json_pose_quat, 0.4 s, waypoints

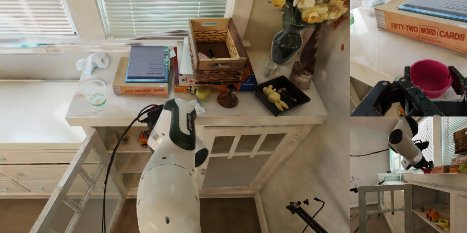R 683 -82 420, 90 24 -37, 26 -97 0, 57. Camera 96 -23 1143, 59 -14 -79, -23 -97 0
{"arm": {"position": [0.683, -0.082, 0.420], "rotation": [0.073, -0.821, -0.108, -0.556], "gripper": 0.057}}

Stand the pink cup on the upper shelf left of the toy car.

{"arm": {"position": [0.658, -0.077, 0.429], "gripper": 0.016}}
